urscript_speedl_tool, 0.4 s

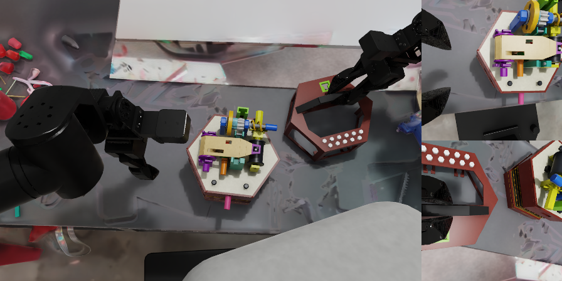R 299 792 372, -49 87 -12, -25 0 97, 18. L -111 729 204, 26 97 -2, -12 1 -99, 60. Camera 914, 0 95 31, 100 0 0

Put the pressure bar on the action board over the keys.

speedl(in_tool([0.000, 0.000, 0.000, 0.00, 0.00, 0.00]), a=5) # right
rq_move(255) # right
speedl(in_tool([-0.106, 0.049, -0.002, -0.01, 0.00, 0.01]), a=5) # left
rq_move(111) # left
